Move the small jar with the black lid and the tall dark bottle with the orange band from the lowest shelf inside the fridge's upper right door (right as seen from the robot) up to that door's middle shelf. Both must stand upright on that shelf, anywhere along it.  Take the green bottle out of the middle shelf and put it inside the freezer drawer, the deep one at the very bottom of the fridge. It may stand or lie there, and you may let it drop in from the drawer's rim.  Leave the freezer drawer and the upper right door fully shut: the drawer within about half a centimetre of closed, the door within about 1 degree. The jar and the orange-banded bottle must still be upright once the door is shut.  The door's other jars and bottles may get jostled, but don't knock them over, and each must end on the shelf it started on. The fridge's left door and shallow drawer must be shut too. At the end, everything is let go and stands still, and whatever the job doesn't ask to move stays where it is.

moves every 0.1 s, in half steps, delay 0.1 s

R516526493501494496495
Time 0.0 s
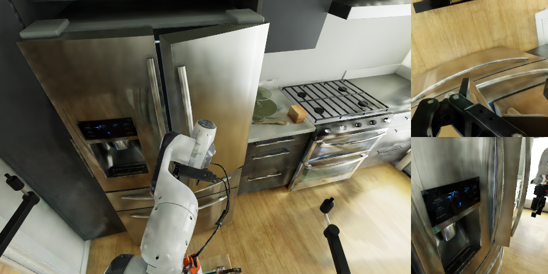C542 R478703391475597495403475506087e471637278

R530550484503488492495
R544574479506482486500
R542566480507484487500
R545568474508484489500
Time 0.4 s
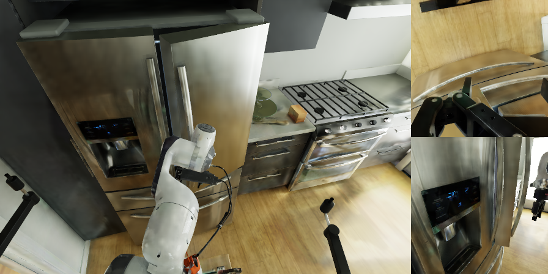C542 R482711390479598493402479500082e472637278

R548568472510482487500
R555574467511480486500
R545560472510484487500
R545564472511482486491
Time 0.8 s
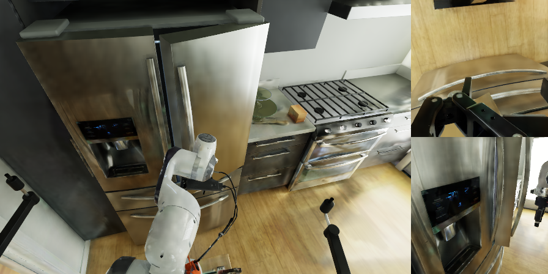C542 R488722387485599494401485492082e472638276

R545566472511480486491
R549576470511478483494
R540562474510482487500
R535568476511480486496
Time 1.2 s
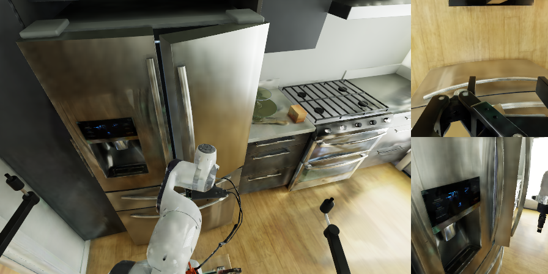C542 R494732384492600496402492483073e471639274

R532572479510478484495
R534582480510474482500
R527568482508478486500
R517572489508476483500
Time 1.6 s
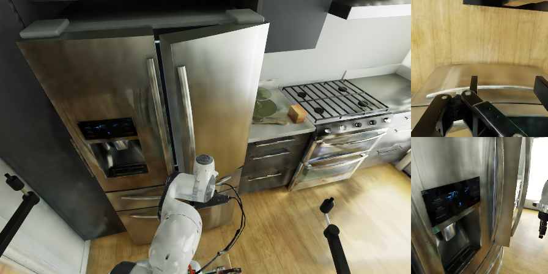C542 R497744382500600498404499473069e471639273

R508576494507472482500
R504584499507468479500
R493590504504466479493
R482592510503464477493
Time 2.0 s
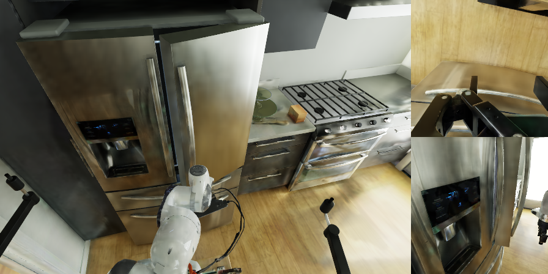C542 R497755381509600502409509460067e471638276

R477588514503466477495
R468584518500466477500
R462582524500468477500
R456580527500470477500
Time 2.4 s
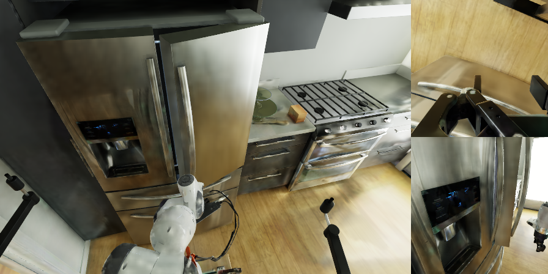C542 R492768383518598506419518445061e469635286

R452578531500470477494
R448578533500472480494
R446576534499472482500
R463558531499480487500
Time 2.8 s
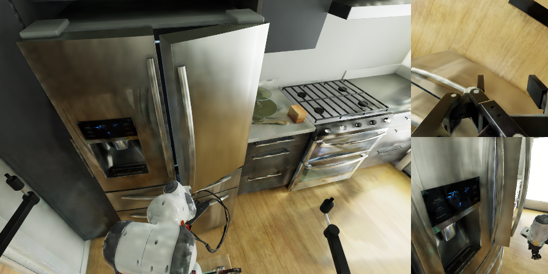C542 R483778386528596509432527432055e467634301

R462556538500480486500
R461558545501478484500
R451564550501474484500
R456556544501480490500
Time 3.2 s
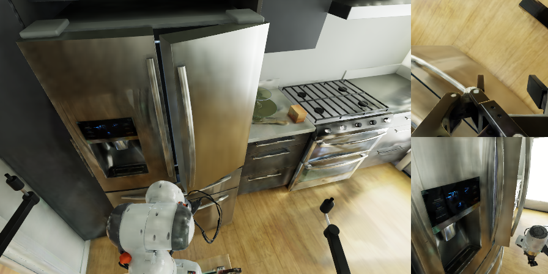C542 R477786390535593513443532424055e465634315

R452562545501480490500
R451566550503478489500
R442572552504474487500
R452562545503478489500
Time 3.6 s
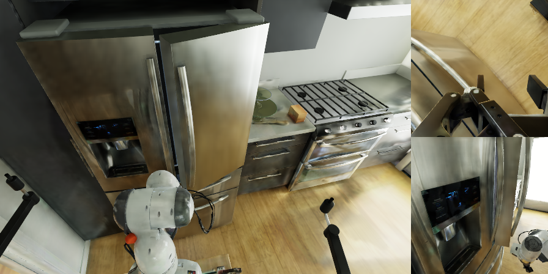C542 R469794394537591518455534418055e464638329

R455564548504478487494
R458568551506476486494
R455572557507474484495
R461562548506478489500
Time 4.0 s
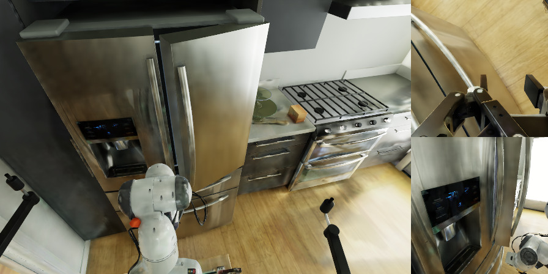C542 R463803399540589523468537413049e461643342

R459568552507478490500
R459570555510476490500
R458576560513472490500
R463566551510478493500
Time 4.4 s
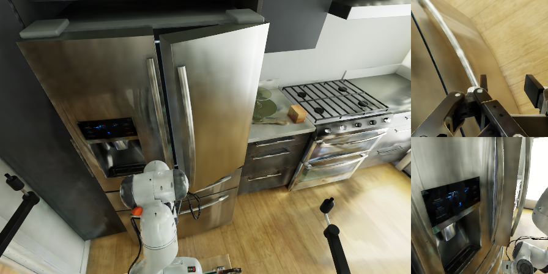C542 R457812404540586531482541411049e457651353

R465572552511476494500
R463574557513474496500e466570565
R463580562514470497500e466578565
R470568552511478497500
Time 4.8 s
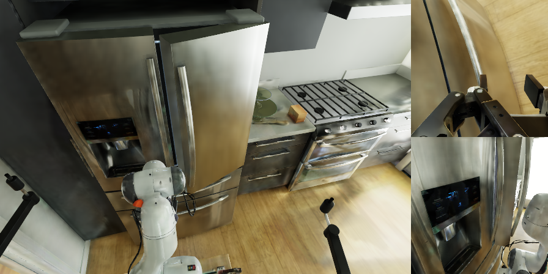C542 R451822410537584540495545411049e454659362

R472572554513476499495
R472574557514474497495
R470580561516472499500
R476566550513478499500
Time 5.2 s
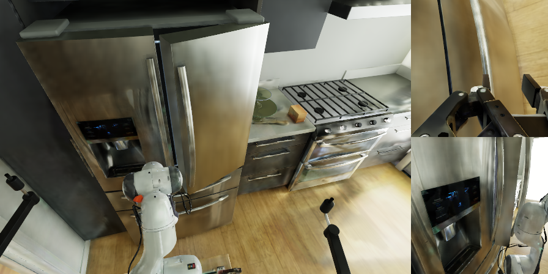C542 R447832416532581549508549413043e450669368

R479572552511482500500
R482576558511482500500
R486568557510484501500
R497572559507488501500
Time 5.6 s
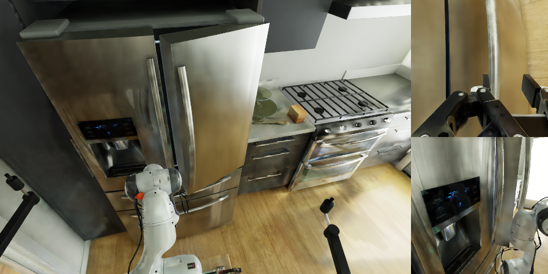C542 R444841422527579555517552416043e449679374

R507576561507494501500
R514572562506496503500
R519570561
R519566555
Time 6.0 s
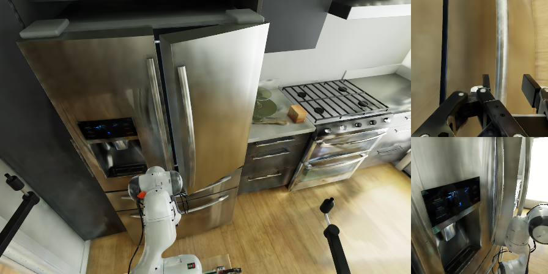C542 R445851429526578557520553418044e449688378

R517562551
R510544538500500503482
R503530525500500503482
R504516499499498504485
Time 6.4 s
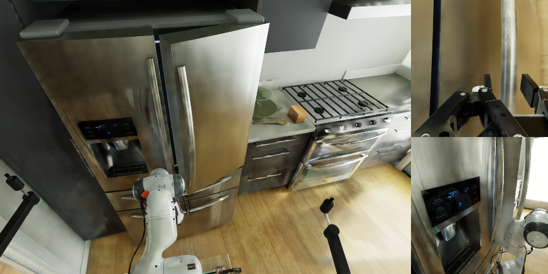C542 R448857434527577558519554418031e450695381

R507508476497498503495
R514502452493498501500
R520500424486500500500
R527500394482502499500
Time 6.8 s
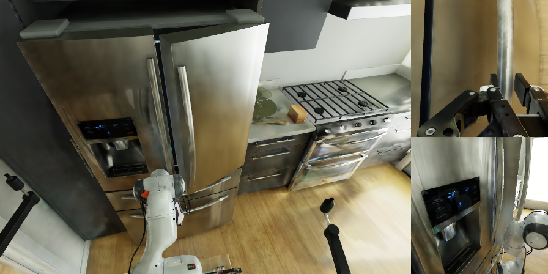C542 R448858433526578557520554418026e450696381

R528500390479502499500
R532500371476502499500
R535500360475502497500
R536502353472502497500
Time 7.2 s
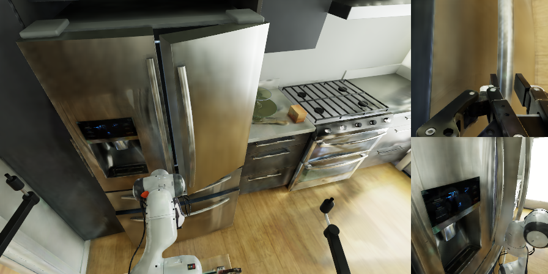C542 R450858423527580553521549416026e450694380

R534502370475504497500e514474494
R534502367475504497500
R534502364475504497500
R535502360475504497500
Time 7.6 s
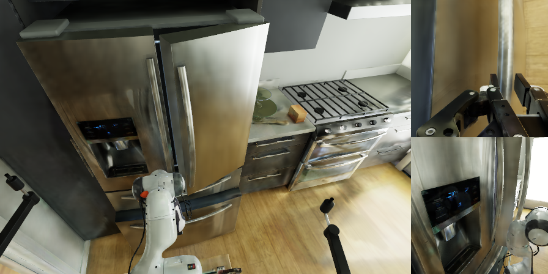C542 R453858411528583548522542412026e450691380

R531504375477504497500
R532504371477504497500
R534504367477504497500
R535504360477504497500
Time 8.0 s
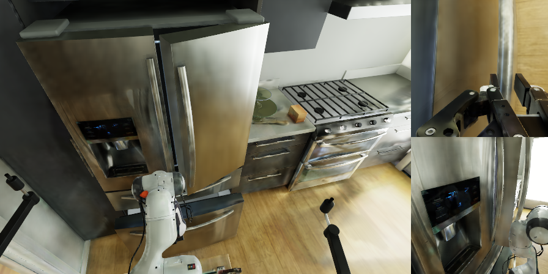C542 R456858399529586542523536410026e450689379

R531504375480506497500
R532504374482506499500
R532504374484506499500
R525500390487506499509
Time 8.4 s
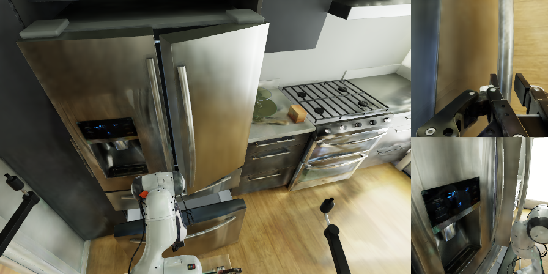C542 R459858386530588536523530408026e450689379

R520494404489504500509
R500464435493504501513e510464487
R479430468496502501506
R467390493504514504505
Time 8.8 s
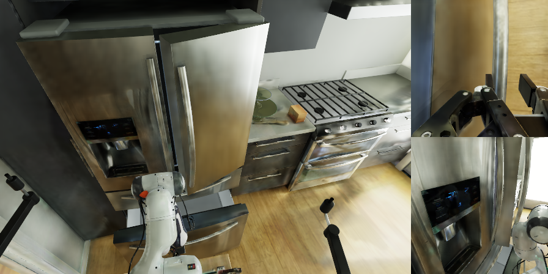C542 R460857376531590532523525406042e450686378

R462356516511526506500
R470342527516536507500
R482342533520542508500
R489350531523546508500
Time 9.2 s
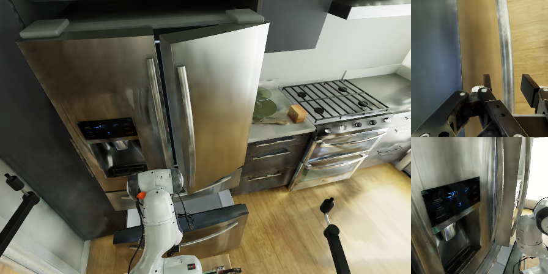C542 R454841380534589532508531405041e451673371

R494358528524550510500
R496396516517538508500
R500430506511522506500
R504458496506512506500
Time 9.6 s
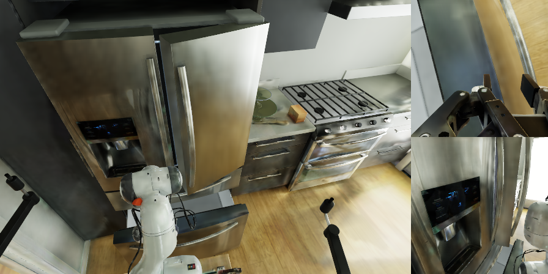C542 R453826384537586534490540409041e452660362

R504476490503508503500
R503484492501506504500
R501486496500506503500
R501486499
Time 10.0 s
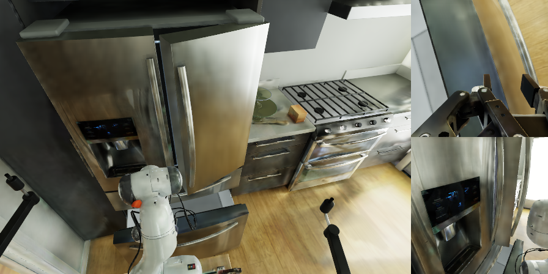C542 R453825383537586533487541409041e452657359

R500486500
R500490500
R500494500
hold
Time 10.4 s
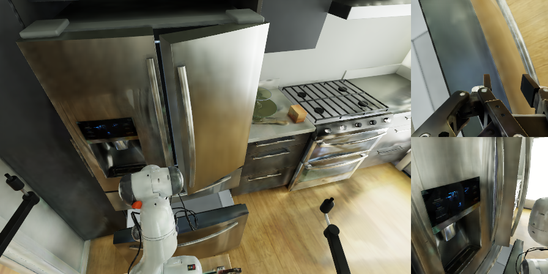C542 R453823383537587533485541410041e453656358

hold
R500504500
R500504500
R500504500
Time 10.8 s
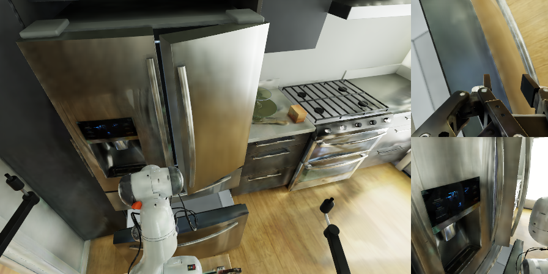C542 R453823383537587533485541410041e453655358

R500504500
R500504500
R500504500
R500504500
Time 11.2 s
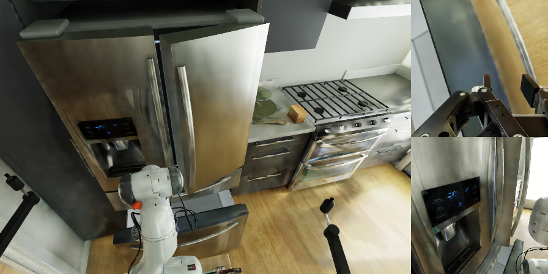C542 R453823383537587533486540410041e453655357

R500504500
R500504500
R500504500
R500504500
R500504500
R500504500
R496464518510514504500
R493424538518528507500
R489386557527538510500
R485356567533542513500
R489340559534542514500
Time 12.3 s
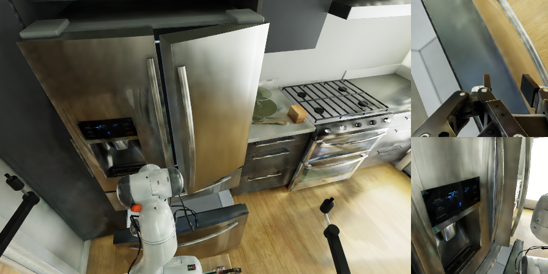C542 R452814390540585533469547417041e454650350

R497332548534542511500
R507330533534542511505
R513330524535542513505
R517330514534540514500
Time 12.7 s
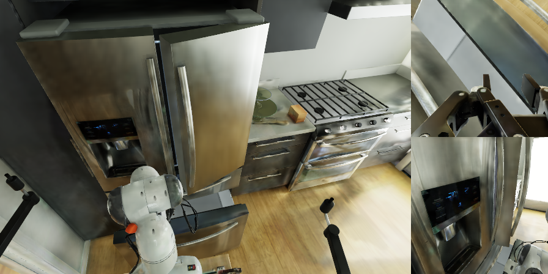C542 R450793399543583536448555435047e456639331

R521332510537540514500
R524330504537540514500
R527332499537540514500
R533330493538540513500
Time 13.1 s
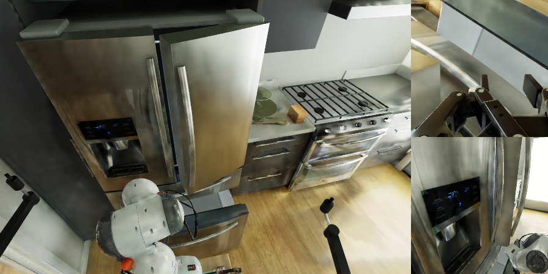C542 R451771403543581539430557458047e460634307

R534332489537540511500
R535334484535540513500
R535336482537542514500
R537340480535542515500
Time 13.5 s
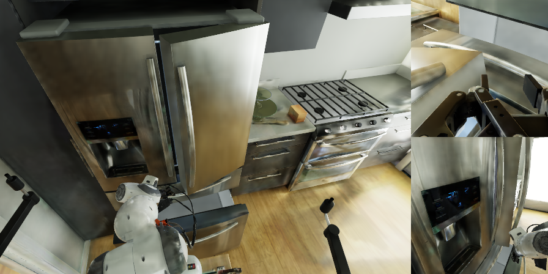C542 R455747405545577544419557484047e464636285

R535344479535542515500
R532348482535542515500
R530352484535544518500
R530356487535544518500
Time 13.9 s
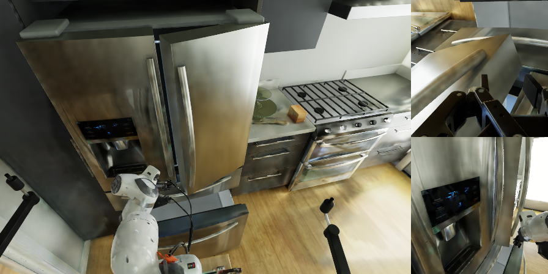C542 R459725405548573548414550509047e468641268

R530360487535546521500
R532366487535546521500
R534372489535546521500
R538378490535546521500
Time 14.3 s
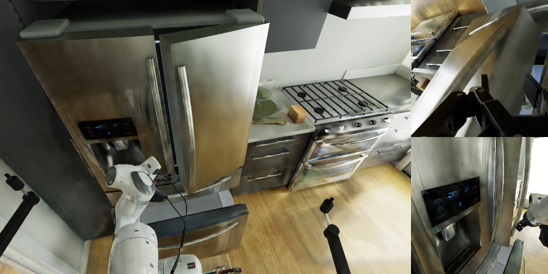C542 R462705405550570551414537534047e469646260

R540384489534546520500
R541390487535546518500e469518472
R540394486537546520500e463516475
R542396489537548520500
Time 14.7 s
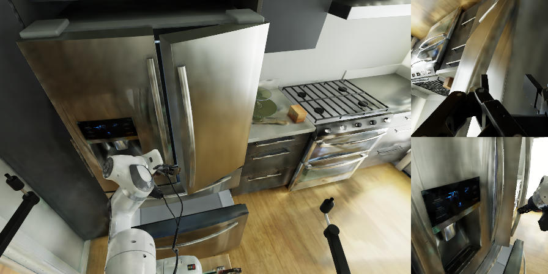C542 R468688405553566554419520556047e467649255

R544398490537548520500
R554420505527540515500
R561444521520532511500
R565474534511522508500
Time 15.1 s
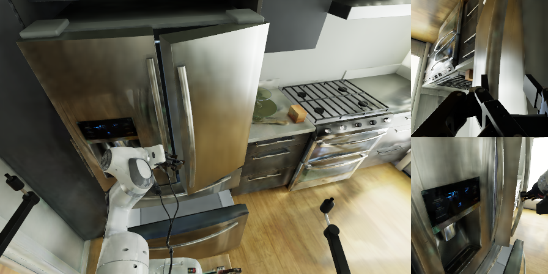C542 R474675406557562554430503571047e462649254

R565494545506514506500
R558502552503508503500
R554504551503506500500
R547502549503506500500
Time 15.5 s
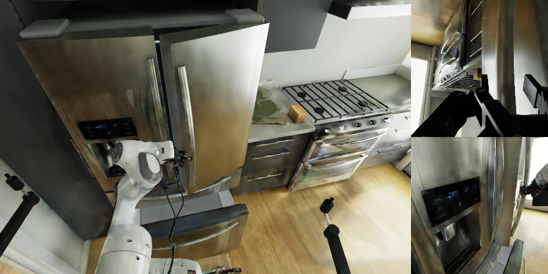C542 R483675411558563552433500574047e460647258

R545500548
R534496537503504497485
R523494525503504497485
R520492511503500497488
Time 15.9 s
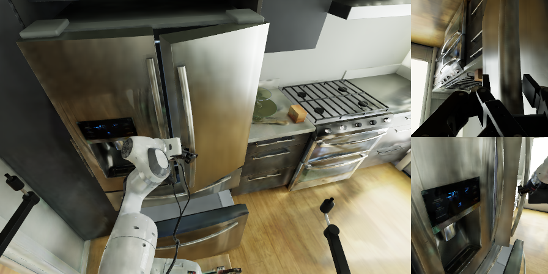C542 R487676415558563552433500574034e460644262

R525492497
R538492484503496497500
R547492473503492497500
R561494459501488496500
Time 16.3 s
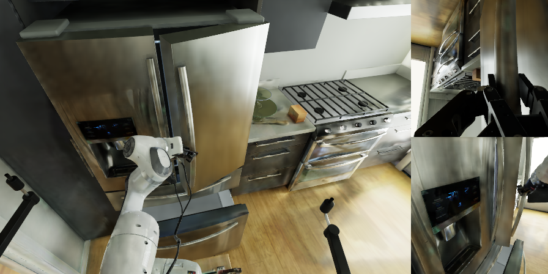C542 R488676416556563554431499573032e461645261

R569496445501486496500
R582498435501482496500
R593498429503478494500
R590500432503478494500
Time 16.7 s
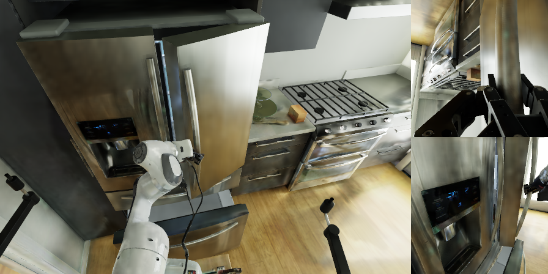C542 R497675411551563559425499566032e464649255

R592502433501476496500
R589504436501476496500
R588504440503474497500
R561504456503480497500
